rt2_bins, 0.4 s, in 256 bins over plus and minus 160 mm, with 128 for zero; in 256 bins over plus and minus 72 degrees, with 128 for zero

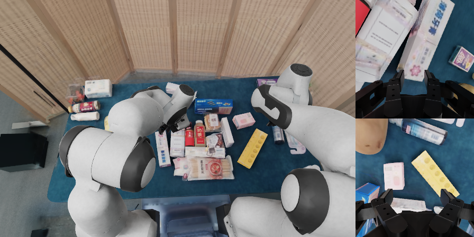R 423 -384 222, 0 0 -100, -98 -20 0, 80. L 438 99 98, -12 35 -93, -45 81 37, 36. Camera 8 39 1064, 46 -1 -89, -6 -100 -2

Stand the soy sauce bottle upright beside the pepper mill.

0 128 128 128 128 128 128 14 180 51 126 91 151 89 146
